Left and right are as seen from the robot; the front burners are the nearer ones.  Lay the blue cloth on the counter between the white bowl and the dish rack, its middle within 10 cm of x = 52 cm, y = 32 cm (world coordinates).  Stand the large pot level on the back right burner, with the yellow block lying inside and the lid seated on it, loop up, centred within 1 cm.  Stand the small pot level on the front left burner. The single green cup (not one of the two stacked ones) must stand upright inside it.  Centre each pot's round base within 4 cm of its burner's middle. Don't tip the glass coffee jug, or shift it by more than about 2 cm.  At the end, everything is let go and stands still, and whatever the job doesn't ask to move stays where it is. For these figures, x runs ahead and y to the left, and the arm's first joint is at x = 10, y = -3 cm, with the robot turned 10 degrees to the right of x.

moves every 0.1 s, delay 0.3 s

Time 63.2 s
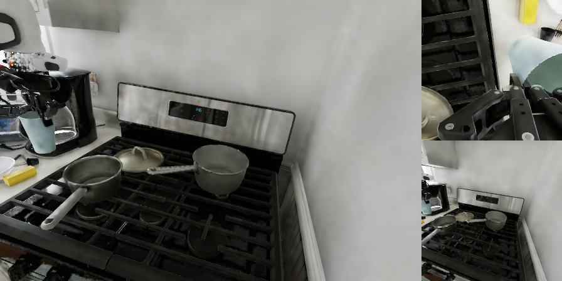C525 R379575402495599512408491538004e352461290

R501501502
R501500502
R501500502
R501500502
R500500502
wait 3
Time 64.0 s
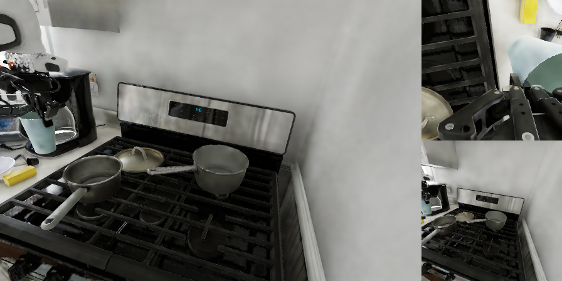C525 R379575402495599512408491538004e352461290

hold
R510493495500501500497
R520486489500502500497
R537475479500503500497
R550465470499503500497
R559461462499503500497
R563460458499503500497
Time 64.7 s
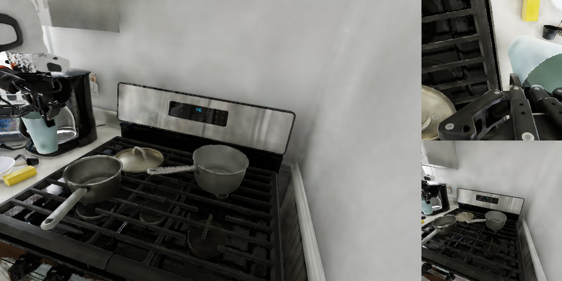C525 R382575402495599513409490539004e352461290

R564469455499503500497
R565478454
R566487454498502499497
R567493454497502499497
